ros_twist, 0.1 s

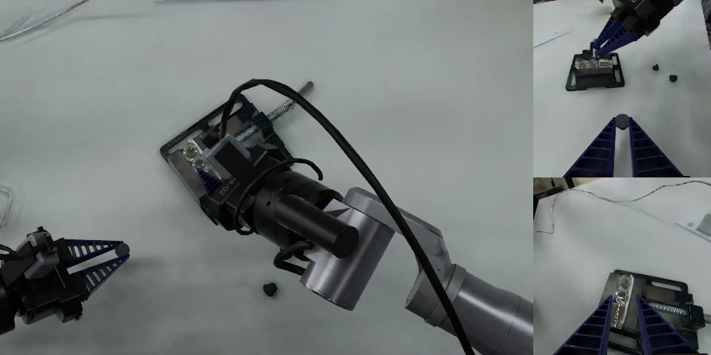R 468 84 81, 56 61 -56, 74 -67 1, 32. L 354 208 68, 39 -84 -37, -90 -44 5, 18. Camera 189 20 1012, 26 -1 -96, -5 -100 0

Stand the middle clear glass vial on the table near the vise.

right_twist: {linear: {x: 0.020, y: 0.024, z: -0.037}, angular: {x: -0.01, y: 0.00, z: -0.46}}
right_gripper: {position: 0.032}
left_twist: {linear: {x: 0.002, y: 0.003, z: -0.003}, angular: {x: 0.00, y: 0.00, z: 0.00}}
left_gripper: {position: 0.012}
